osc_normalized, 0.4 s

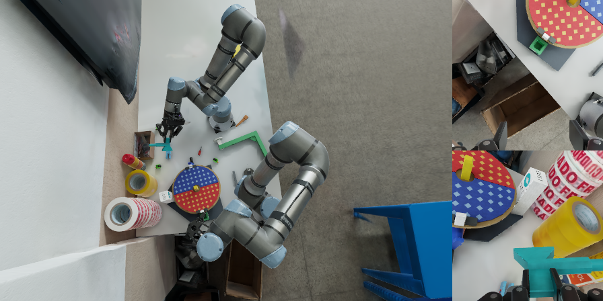R 337 -234 229, 52 53 -66, 84 -22 49, 25. L 296 299 391, 0 -1 -100, -87 -50 1, 66. Camera 219 244 1429, -11 -24 -96, -91 42 0

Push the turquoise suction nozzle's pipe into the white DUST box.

[0.005, 0.135, -0.002, 0.126, 0.018, 0.011, 1.00, 0.000, 0.000, 0.000, 0.000, 0.000, 0.000, -0.51]
